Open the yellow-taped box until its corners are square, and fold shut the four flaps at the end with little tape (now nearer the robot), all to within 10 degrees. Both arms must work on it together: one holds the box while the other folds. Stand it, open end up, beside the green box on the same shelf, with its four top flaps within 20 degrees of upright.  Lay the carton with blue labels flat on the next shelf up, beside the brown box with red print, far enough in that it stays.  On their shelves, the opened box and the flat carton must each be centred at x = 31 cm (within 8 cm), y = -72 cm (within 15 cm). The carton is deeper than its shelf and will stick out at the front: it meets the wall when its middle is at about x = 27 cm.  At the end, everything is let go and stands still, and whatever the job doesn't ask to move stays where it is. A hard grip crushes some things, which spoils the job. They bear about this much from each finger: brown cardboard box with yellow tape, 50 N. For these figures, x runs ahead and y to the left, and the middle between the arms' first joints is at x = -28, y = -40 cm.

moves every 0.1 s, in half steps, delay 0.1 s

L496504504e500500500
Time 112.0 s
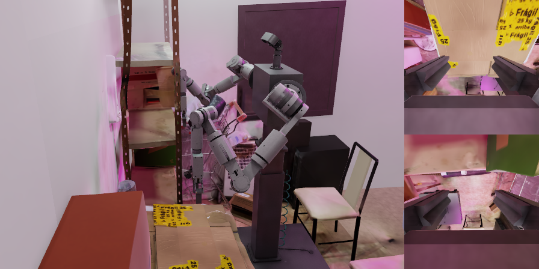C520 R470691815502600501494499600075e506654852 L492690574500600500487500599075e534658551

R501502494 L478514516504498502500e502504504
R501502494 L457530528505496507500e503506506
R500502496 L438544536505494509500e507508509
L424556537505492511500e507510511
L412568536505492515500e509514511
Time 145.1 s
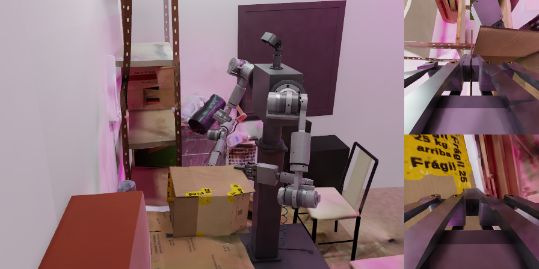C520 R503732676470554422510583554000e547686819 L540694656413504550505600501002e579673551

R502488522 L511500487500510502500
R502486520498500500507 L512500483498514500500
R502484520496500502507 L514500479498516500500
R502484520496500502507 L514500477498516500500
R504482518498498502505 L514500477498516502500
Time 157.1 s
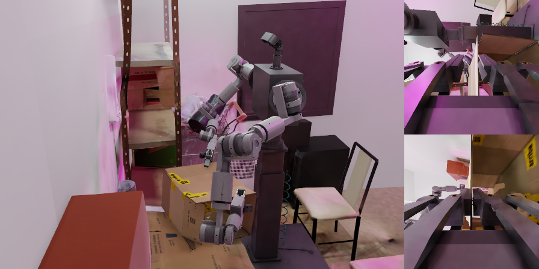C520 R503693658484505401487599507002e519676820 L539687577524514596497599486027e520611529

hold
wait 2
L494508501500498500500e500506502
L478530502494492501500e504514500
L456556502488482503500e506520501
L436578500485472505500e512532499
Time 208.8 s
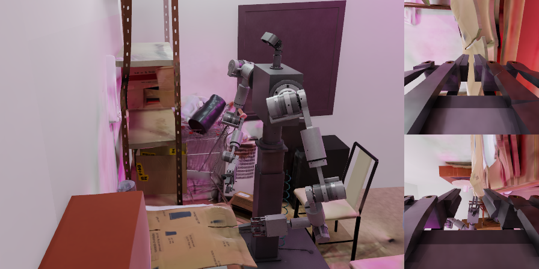C520 R532734679476504403505600503040e563687825 L541743598401515506515599498009e605672552

L500484498
L500486498498500502500
L500490500
L502492500
L502490500
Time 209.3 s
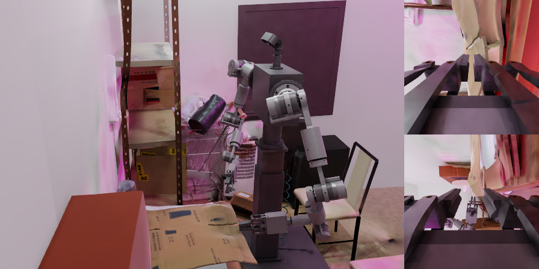C520 R532734679476504403505600503040e563687825 L541740598401515506514599498008e605670550

L500490500
L500492500
L500492498500500502505
L500492500
L500494500
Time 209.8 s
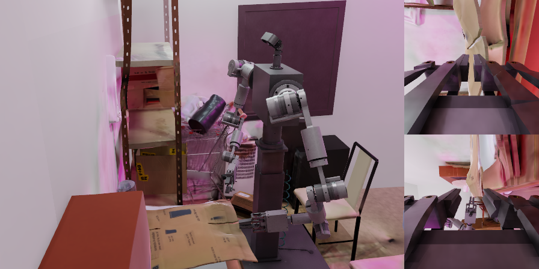C520 R532734679476504403505600503040e563687825 L541737598401514506514599498008e605670549

L500496500
L500494500
Re510500497 L500494498
Re510500497 L500496500
L500496500
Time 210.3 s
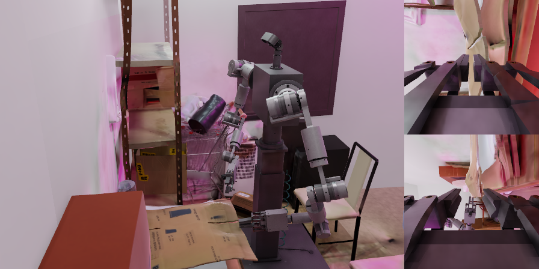C520 R532734679476504403505600503040e564687825 L541736598401514506514599498008e605669548

L500494500
L500494500498500502500
L500496500
L500496500
L500494500
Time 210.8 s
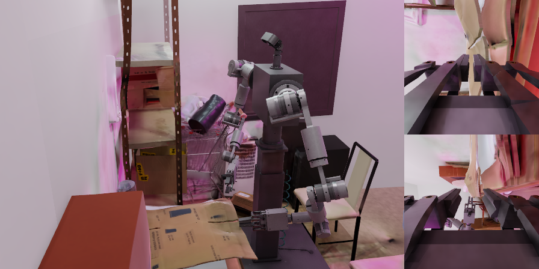C520 R532734679476504403505600503040e564687825 L541735598401513506513599498007e605669547

L502494500
L502498498
hold
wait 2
R494504481e490502481
R478508438498500498500e474506435
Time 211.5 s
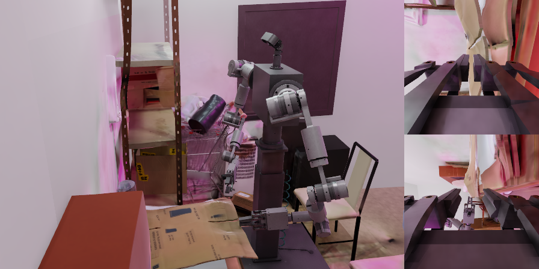C520 R532734678476504403505600503040e564687822 L541734598401513506513599498007e605669547

R466508392e463506388
R466500370e458498367
R475490379e465488378
R486486418500498502500e478488417
R495490465e491494467
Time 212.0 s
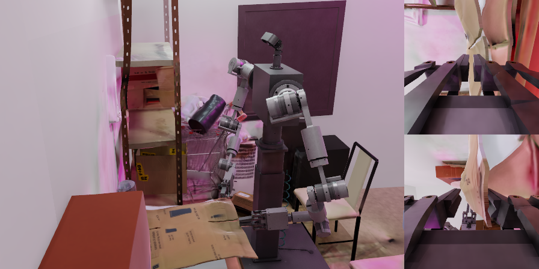C520 R525735651476503403506600502040e556686798 L541734598401513506513599498007e605669547

R499498494
hold
hold
hold
R500502500500500500460
R500500500500500500460
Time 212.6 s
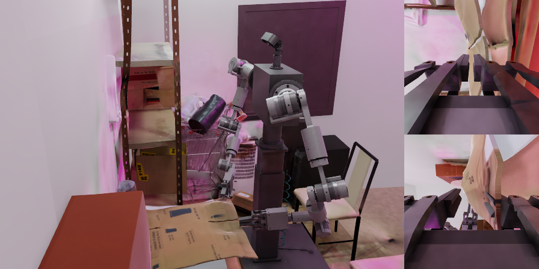C520 R524734649476503403505600502034e555686794 L541734598401513506513599498007e605669547

R500500500500500500472
R500500500500500500492
R500502500500500500494
R500502500500500500494
R500500500500500500494
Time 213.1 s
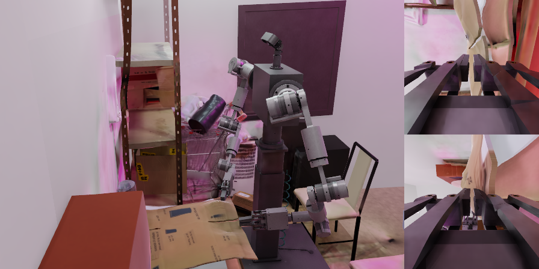C520 R524733649476502403505600501006e555686794 L541734598401513506513599498008e605669547

hold
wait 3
L498500500500500500525
L500500502500500500525
L500500500502500500518
hold
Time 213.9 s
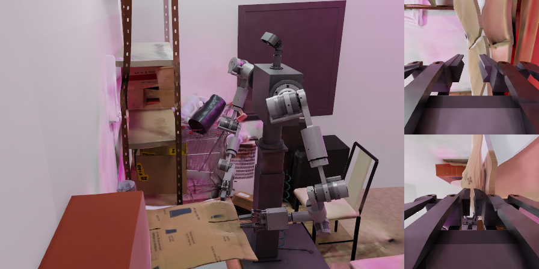C520 R524734649476503403505600502006e555686794 L541734598401513506513599496030e605668547

hold
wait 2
L512498499
L522494498
L526494499
L524496496
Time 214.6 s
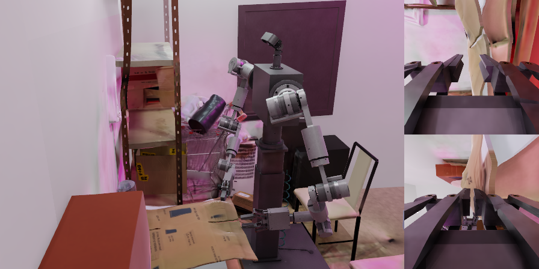C520 R524734649476503403505600502006e555686794 L543733597401512505512599497031e606668547

L522496498
L518496498
L514498499
L531478489
L550458479
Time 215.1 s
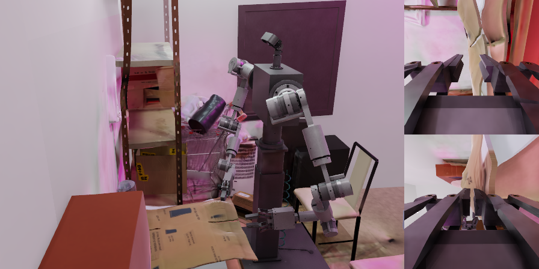C520 R524734649476503403505600502006e555686794 L549731596401512505512599497031e609667547

L531474487
L508496497
hold
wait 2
L504504482500502498500e499492488
L516512435499504494500e502470462
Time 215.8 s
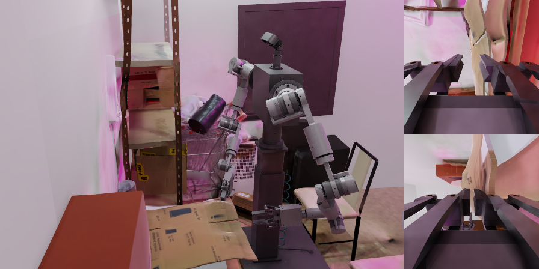C520 R524734649476503403505600502006e555686794 L555727594401513506513599497031e612663543

L532518378497506488500e503442432
L542516333498508484500e498418411
L545504307496510480500e491400405
L539488305496510478500e481392408
L529474320496508480500e475396423
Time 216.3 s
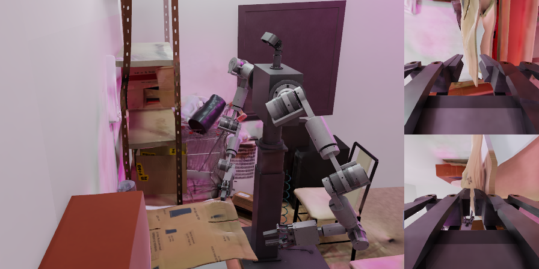C520 R524734649476503403505600502006e555686794 L564729555404527513526596496031e611646525

L520470359496506483500e477416446
L510478415497504488500e483446468
L503492468e493478487
L500498496
hold
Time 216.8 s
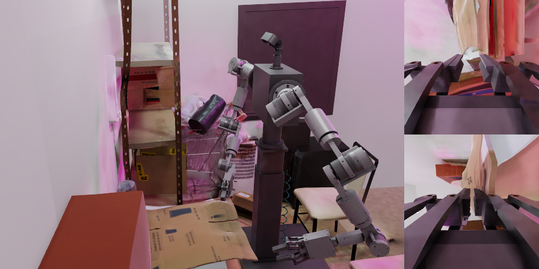C520 R524734649476503403505600502006e555686794 L567724529409537516537593493031e607629513

hold
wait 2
R514482501499500514494
R526464502495500530494
R533460507495500534494
R535460509495500532494
